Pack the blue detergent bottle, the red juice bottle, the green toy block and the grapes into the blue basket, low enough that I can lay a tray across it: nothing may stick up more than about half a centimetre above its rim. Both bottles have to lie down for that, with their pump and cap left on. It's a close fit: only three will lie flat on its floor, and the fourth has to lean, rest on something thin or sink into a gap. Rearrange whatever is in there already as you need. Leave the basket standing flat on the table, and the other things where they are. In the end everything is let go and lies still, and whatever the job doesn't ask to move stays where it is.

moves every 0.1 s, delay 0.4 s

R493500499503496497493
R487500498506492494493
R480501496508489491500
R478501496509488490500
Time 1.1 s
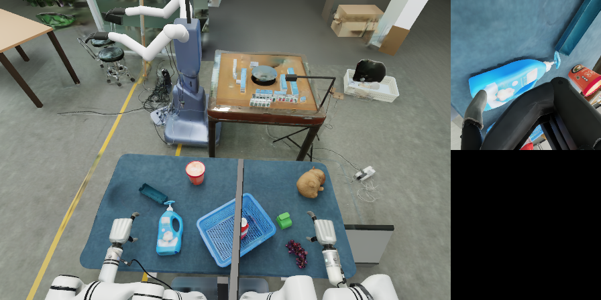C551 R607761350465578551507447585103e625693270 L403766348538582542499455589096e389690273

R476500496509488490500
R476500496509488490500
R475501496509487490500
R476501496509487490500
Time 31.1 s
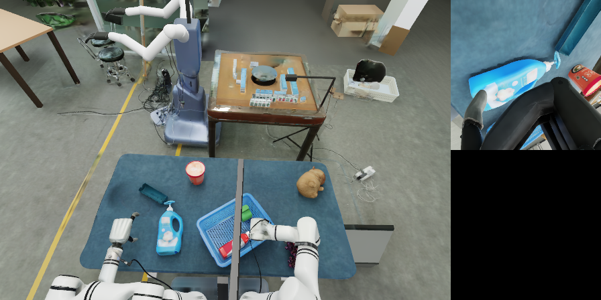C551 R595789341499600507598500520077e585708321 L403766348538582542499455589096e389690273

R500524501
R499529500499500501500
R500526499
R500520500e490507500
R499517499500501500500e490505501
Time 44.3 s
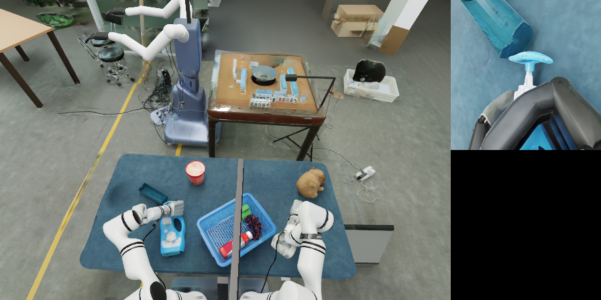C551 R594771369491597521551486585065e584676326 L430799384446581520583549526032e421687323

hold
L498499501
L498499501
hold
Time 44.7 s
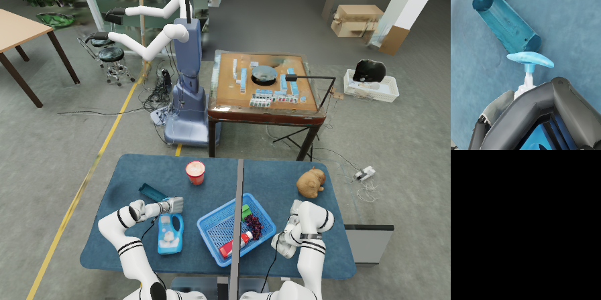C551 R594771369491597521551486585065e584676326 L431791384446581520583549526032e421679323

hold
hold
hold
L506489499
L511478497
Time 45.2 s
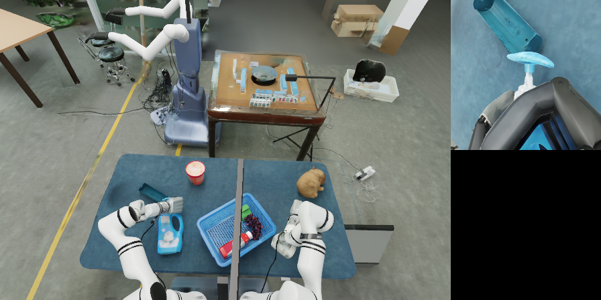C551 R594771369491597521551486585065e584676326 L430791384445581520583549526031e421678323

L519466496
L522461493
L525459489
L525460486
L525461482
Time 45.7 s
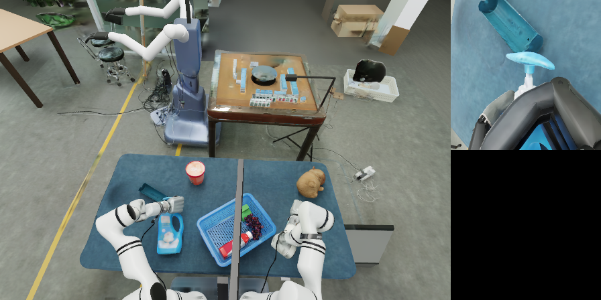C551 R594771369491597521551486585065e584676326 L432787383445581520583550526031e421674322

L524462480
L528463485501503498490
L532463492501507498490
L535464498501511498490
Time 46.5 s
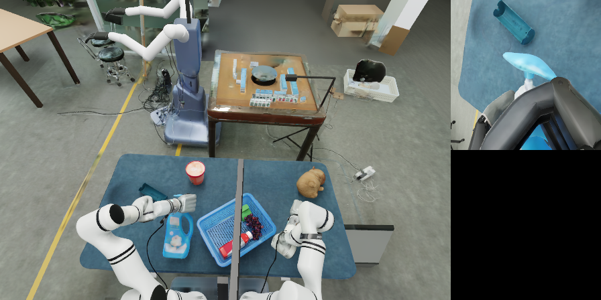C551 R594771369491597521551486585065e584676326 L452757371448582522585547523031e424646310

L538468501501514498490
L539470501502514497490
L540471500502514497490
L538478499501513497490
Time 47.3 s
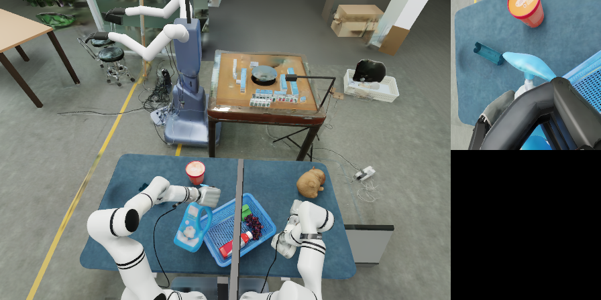C551 R594771369491597521551486585065e584676326 L483730371467585540591540491031e439634304

L534495499502510496490
L534498499502509496490
L535502500502509496490
L533503499502509496490
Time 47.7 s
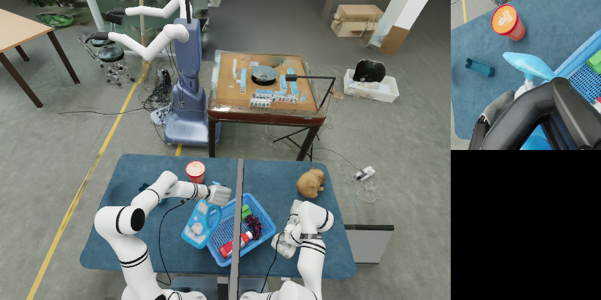C551 R594771369491597521551486585065e584676326 L496725371476585547591536479031e443634306

L527506499501507496490
L522508498501506497490
L519508498501505497490
L516506498501504497490
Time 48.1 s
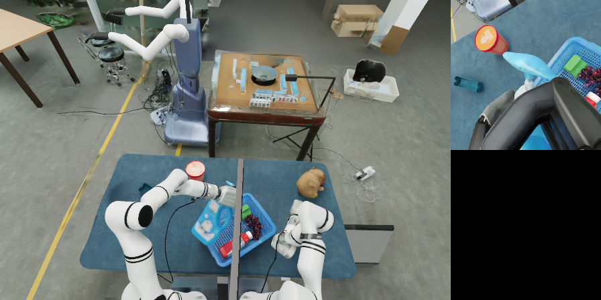C551 R594771369491597521551486585065e584676326 L510724371487584552589533468031e446637310

L509504499
L507504499500502499490
L508504500
L509505498500502499490
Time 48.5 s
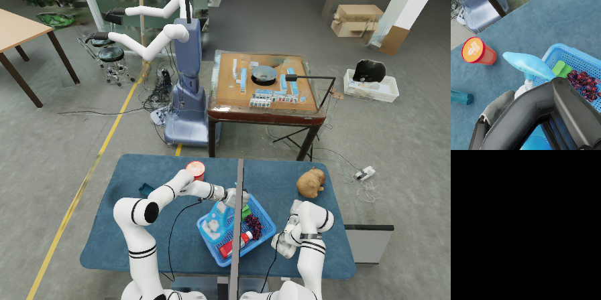C551 R594771369491597521551486585065e584676326 L518727371495583555587530462031e448641314

L508504499500502498490
L508504499500502498490
L508505499500502499490
L507504498
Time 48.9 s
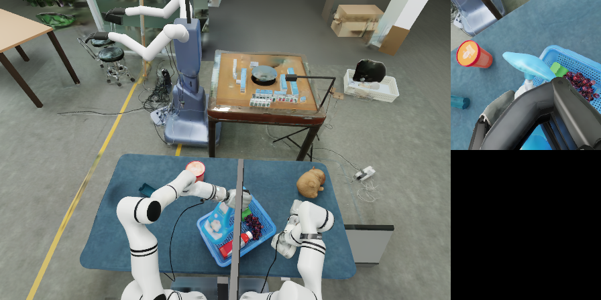C551 R594771369491597521551486585065e584676326 L521729370498583556586530460031e449643316

L504502499
L502500499
L502500499
L502500499
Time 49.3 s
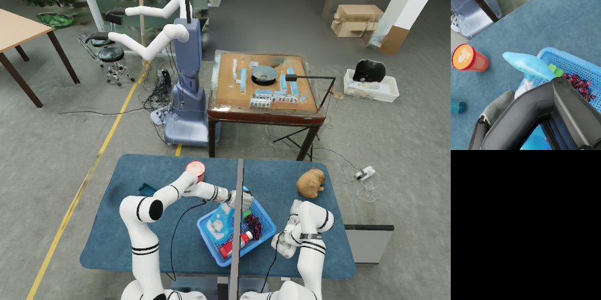C551 R594771369491597521551486585065e584676326 L523730370500582557586529458031e449645317

L502500499
hold
hold
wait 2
L501513502502501500490
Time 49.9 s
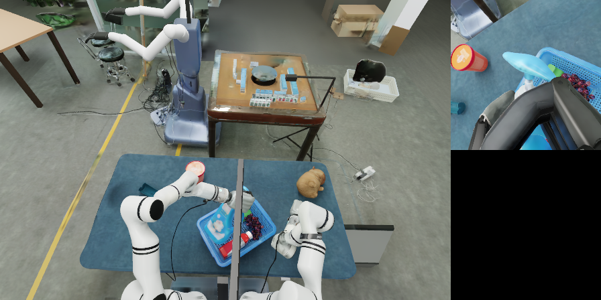C551 R594771369491597521551486585065e584676326 L523730370500583557586529457031e450645318

L502526505504502501490
L502535505503502503490
L503534507504502504490
L503535507504501503490
L502536506503501502490
L501533503
L500530502
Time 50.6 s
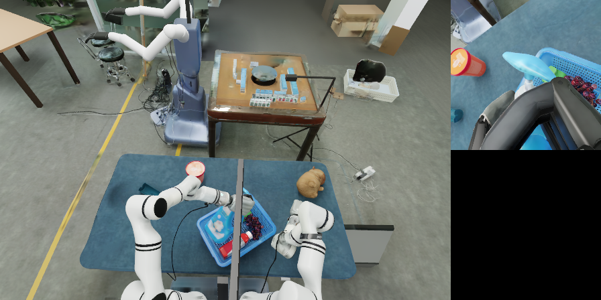C551 R594771369491597521551486585065e584676326 L525739372501580560584532456031e451651321

L500527501
L499527500
L504523503502502503490
L509521506504504505490
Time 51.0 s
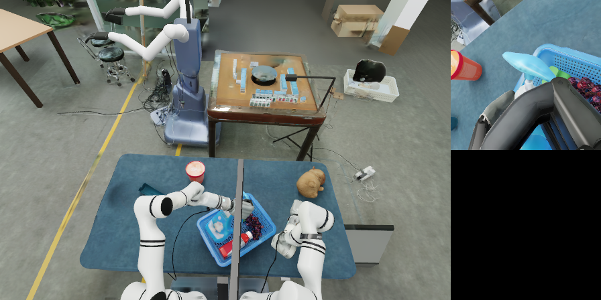C551 R594771369491597521551486585065e584676326 L526754374500576564582537456031e453661327

L511521507505506506490
L510524507504507506490
L508526505503508507490
L506526502503508507490
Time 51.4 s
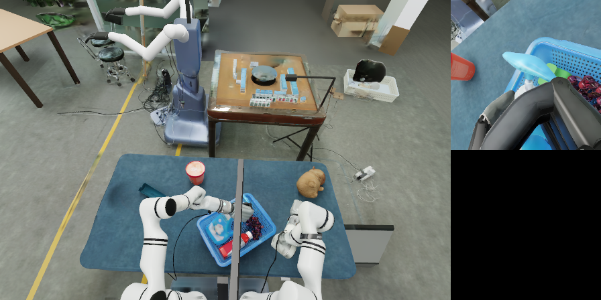C551 R594771369491597521551486585065e584676326 L527763375500575566581539456031e455669329

L504517499502505504490
L502514499501504503490
L502514501501504503490
L501515501502505503490
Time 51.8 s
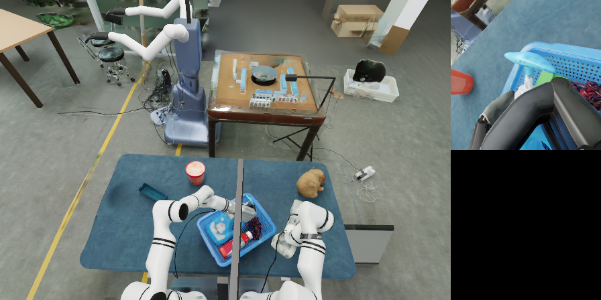C551 R594771369491597521551486585066e584676326 L532772379500571570573548451031e463677330

L501513500501504503490
L499509499500502502490
L499507499501502502490
L499508499501503502490
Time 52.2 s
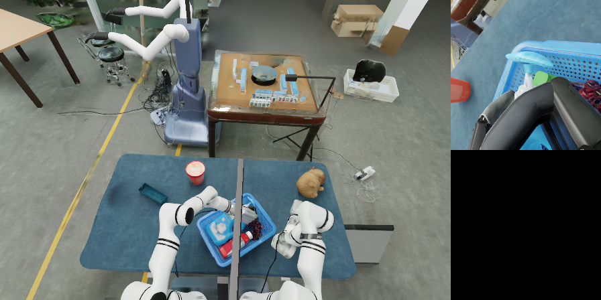C551 R594771369491597521551486585066e584676326 L534777379502569572569551449031e467683329

L499509500501503502490
L499510500500503502490
L498509500
L498506499500501502523
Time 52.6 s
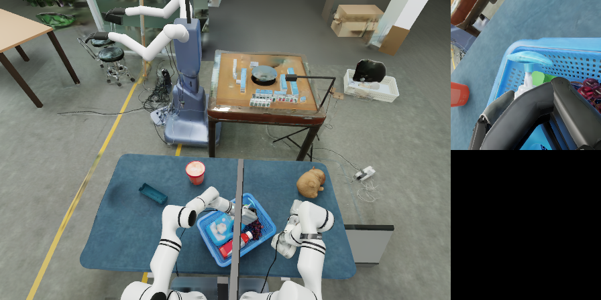C551 R594771369491597521551486585066e584676326 L535780380503569573566553447031e469686329

L497503499500500501523
L498501499500500501518
L499500500500500501505
L499499502
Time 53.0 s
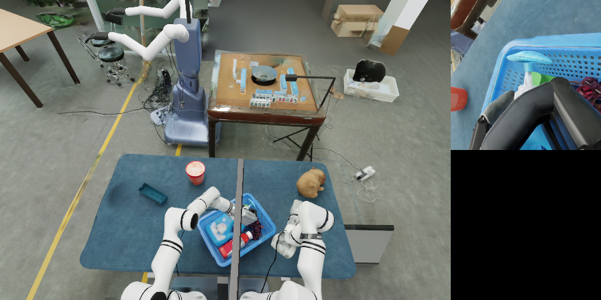C551 R594771369491597521551486585066e584676326 L535782380504568573564554446031e470690328

hold
hold
hold
hold
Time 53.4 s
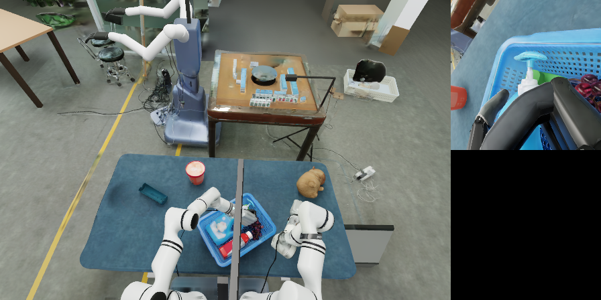C551 R594771369491597521551486585066e584676326 L535783380504568573563555445043e470690328

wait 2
L495486495
L490472491
L481471497500499498517
L471481502500499498517
L465489502500499499510
L465489502500499499526
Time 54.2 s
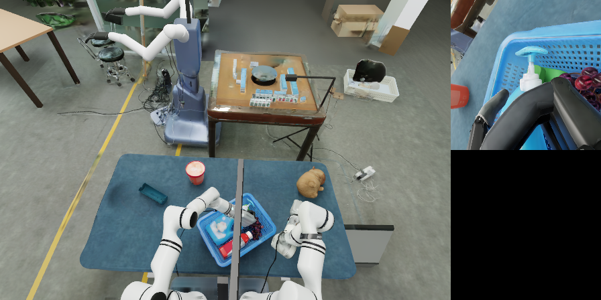C551 R594771369491597521551486585066e584676326 L532780377503569572562555444043e469686329

L463491501500499499525
L463492501500499500514
L462494501500499500516
L463493502500500500515
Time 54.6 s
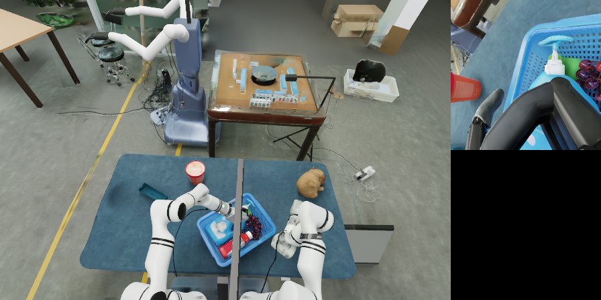C551 R594771369491597521551486585066e584676326 L521773377504569573563554445062e460675330

L462494501500500501509
L463493501
L462493501
L462494502
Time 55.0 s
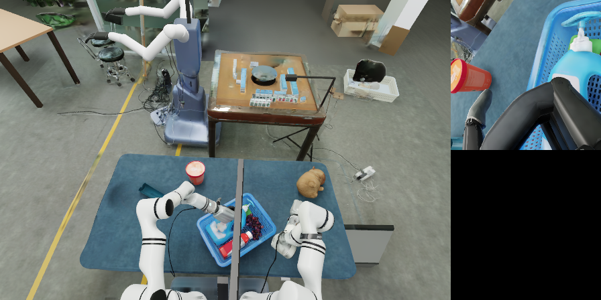C551 R594771369491597521551486585066e584676326 L507770378505569573564554445087e450671330

L463493503
L465493503
L469494503
L476495502
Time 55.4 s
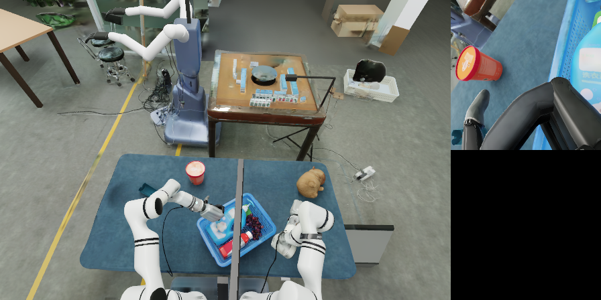C551 R594771369491597521551486585066e584676326 L492767378504569573563554445090e442669328

L481496502
L484496502
L486497502
L488497502
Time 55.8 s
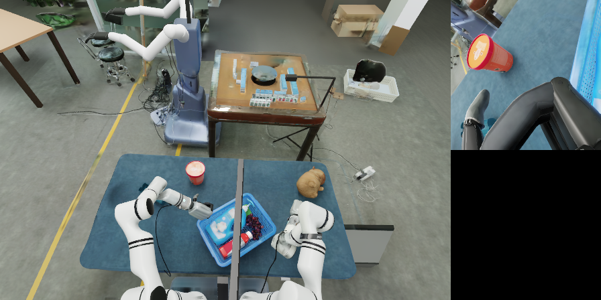C551 R594771369491597521551486585066e584676326 L480765379504569573563554445090e436669327

L490498501
L491498501
L492498501
L492498502
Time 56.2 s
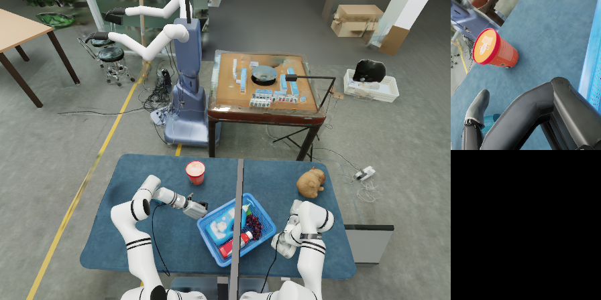C551 R594771369491597521551486585066e584676326 L474763380504569572563554445091e433669326

L492498501
L494499501
L497500501
hold
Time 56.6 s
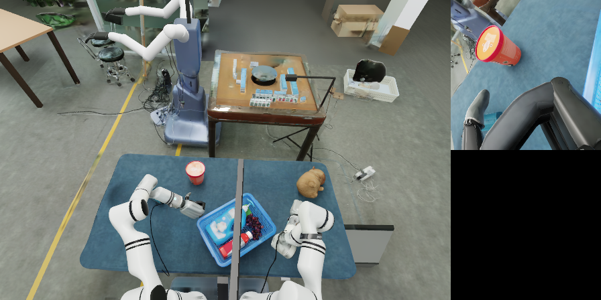C551 R594771369491597521551486585066e584676326 L471763380504569573563554445091e432669326

hold
hold
R490501502499494499500
R480501504499488498500
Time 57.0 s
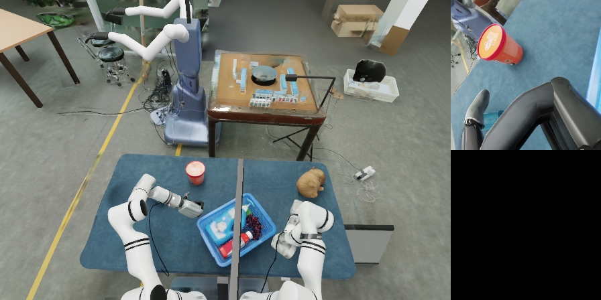C551 R594771369491597521551486585066e584676326 L469762380504569573563554445091e431670326

R469502505499484497500
R466503505499482496500
R464503506499481497500
R465503506498481497500
R465504506498480496496
R465504507499480496500
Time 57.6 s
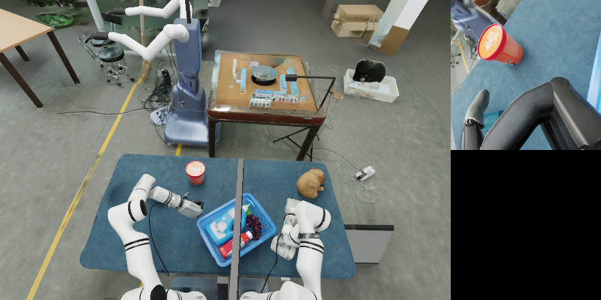C551 R585771371491598518535486593066e581676327 L469762380504569573563555445091e431670326

R465504507499481496490
R465504507498481496492
R465504507498481497490e496495500
R465504507498481497493e497496500
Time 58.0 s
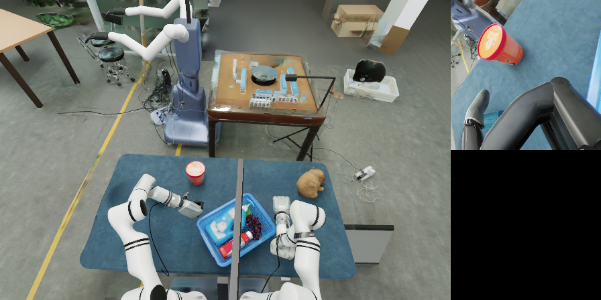C551 R572773374492599514508487599066e577676328 L469762380504569573563555445091e431670326

R466503507499481497500
R467502506499481496500
R480502504499489497500
R483501504499490498500
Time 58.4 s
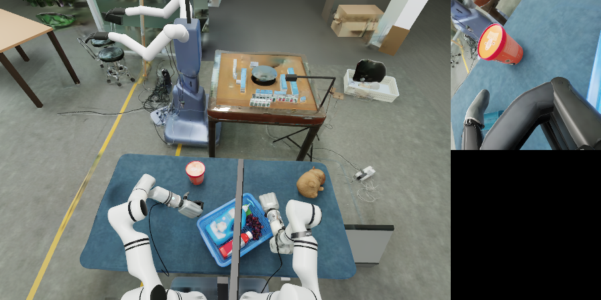C551 R557774377494599510480489597054e574675328 L469763380504569573563555445091e431670326

R482502504499489498500
R481501504500489498500
R486501502500493498500
R489502501500494498500
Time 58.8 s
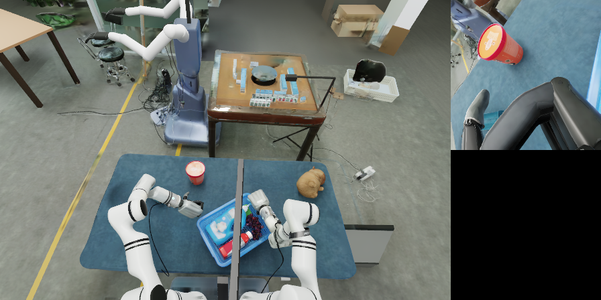C551 R547775380496600507460492591052e571673328 L469763380504569573563555445091e431670326

R490502501499494499500
R492501501499495499500
R493500502500496499500
R493500502500496499500
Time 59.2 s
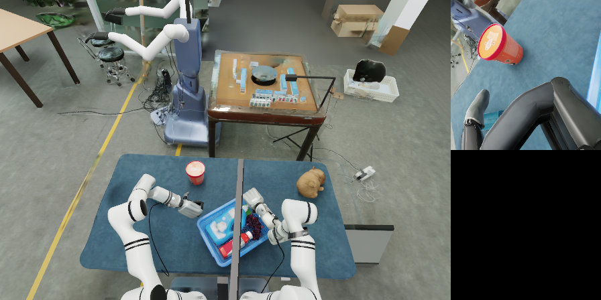C551 R540775381498600506449493586052e570672328 L469763380504569573563555445091e431670326

R493501501500496499500
R493501501500496499500
R495501501
R498501500
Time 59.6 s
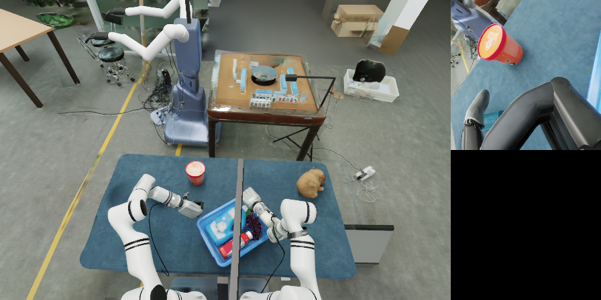C551 R537776382498600505443495582052e569672328 L469763380504569573563555445091e431670326

hold
hold
hold
R500512499
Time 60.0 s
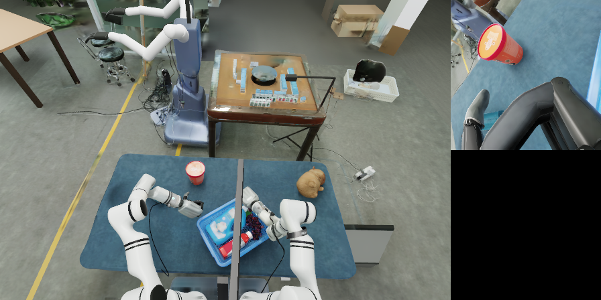C551 R535776383499600506440495580052e568672329 L469763380504569573563555445091e431670326

R500523500
R500526498
R500521499
R500513500
R501511500
R500510501
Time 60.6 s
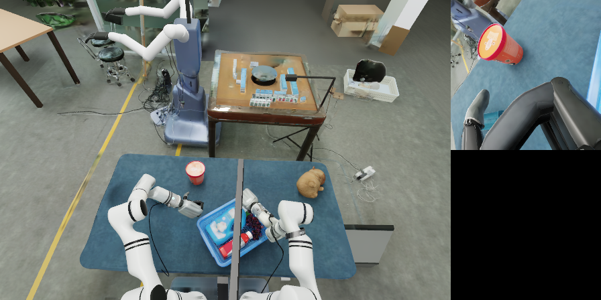C551 R535781383499600505440495580052e568677329 L469763380504569573563555445091e431670326

R500508499
R500503499500500500460
R501501500500500500460
R501500501500500500472
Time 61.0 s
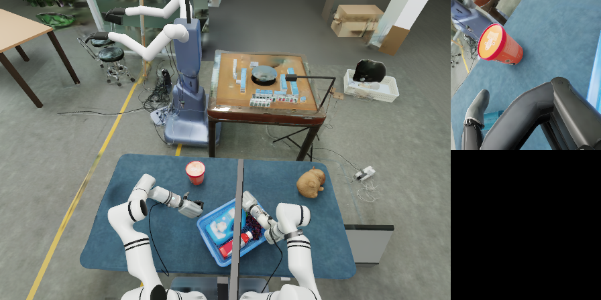C551 R535787383499600505440495580052e568682330 L469763380504569573563555445091e431670326

R501500501500500500472
R501500500500500500472
R500499497500501500490
R499497495500502500490
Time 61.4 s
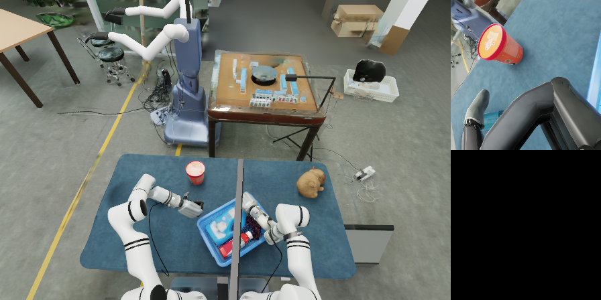C551 R535789382499600505440495580032e568684330 L469763380504569573563555445091e431670326

R497497494500502500490
R496498495501503500490
R496499494501503500490
R496500494
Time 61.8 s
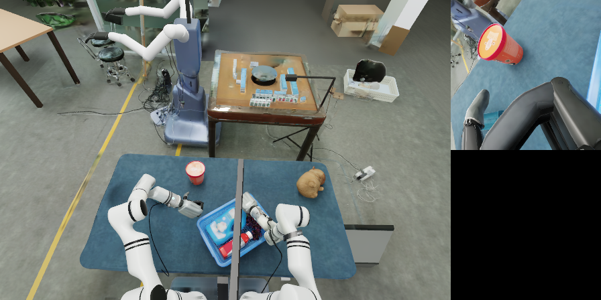C551 R535789382499600505440496580032e567684330 L469763380504569573563555445091e431670326

R497500497500501500518
R498500499500501500518
R498499499500500500515
R498500499500500500505
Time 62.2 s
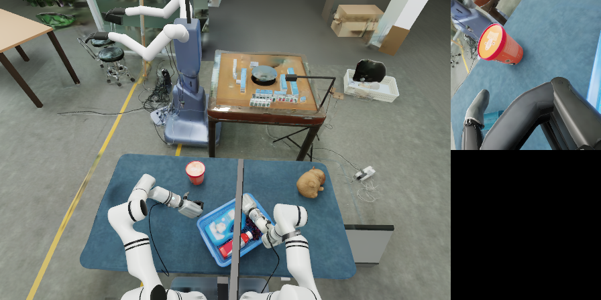C551 R534788379500600506443495582032e566684330 L469763380504569573563555445091e431670326

hold
hold
hold
hold
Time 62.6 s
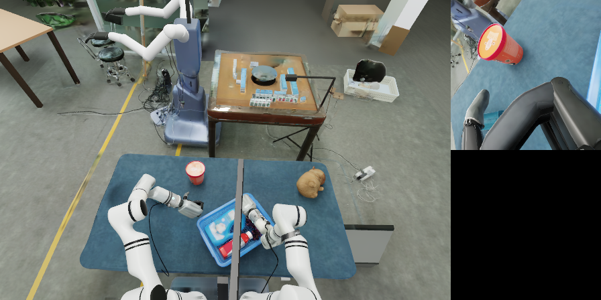C551 R534788379501600506444495583039e565684330 L469763380504569573563555445091e431670326

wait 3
R502492501
R504484502
R515473503
R525469502
R534477503500500500517
R536488501500500500517
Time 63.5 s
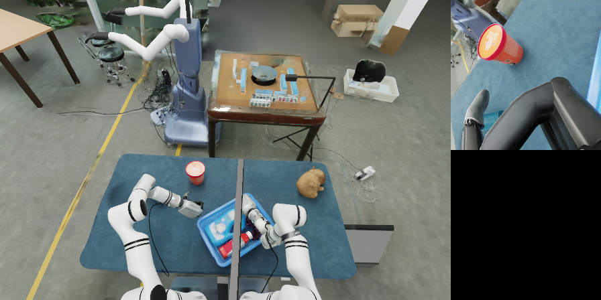C551 R534786379500600506444495583039e566682330 L469763380504568573563555445091e431670326

R534495499499500499510
R533495500500500499531
R536495501500500499530
R530497500500500500517
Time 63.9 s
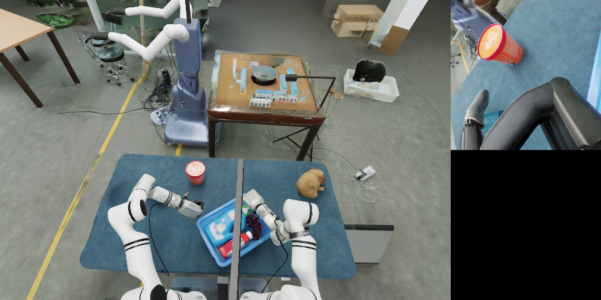C551 R543776380499600506444494583049e573672328 L469763380504568573563555445091e431670326

R530496500500500499510
R530496500500500499508
R531496502500500499505
R522498500
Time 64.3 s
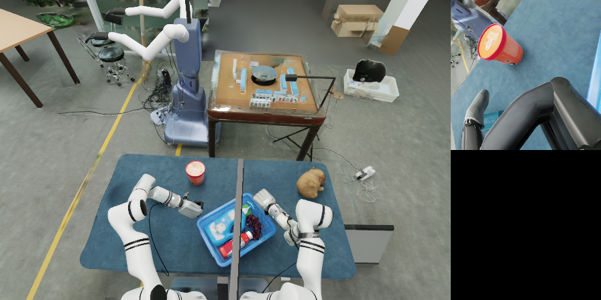C551 R556774379500600506444495583078e581669325 L469763380504568573563555445091e431670326

R519498500
R516498500
R516498500
R513498500e510499495
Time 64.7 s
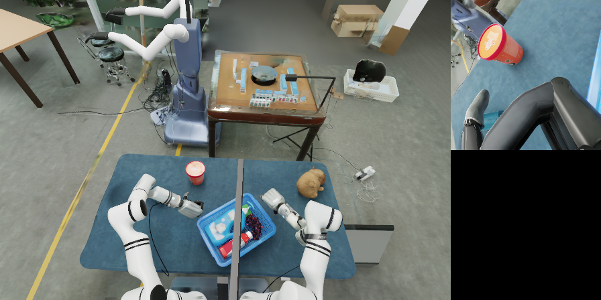C551 R566772379499600506444495582083e587668322 L469763380504568573563555445091e431670326

R511499500
R509499500
R509499500
R510499501
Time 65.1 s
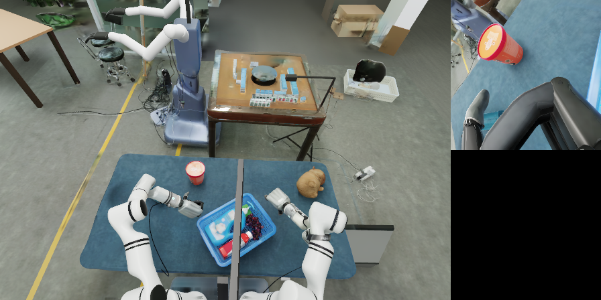C551 R572772379500600505443495582083e590668321 L469763380504568573563555445091e431670326

R509499500
R505499500
R503499500
R502500500
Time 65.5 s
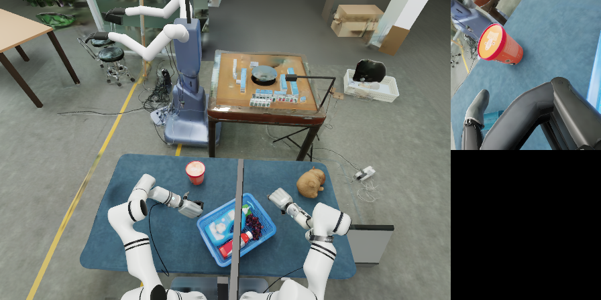C551 R575771379500600505443495582083e592667320 L469763380504568573563555445091e431670326

R502500500
R502500500
R502500500
R502500500
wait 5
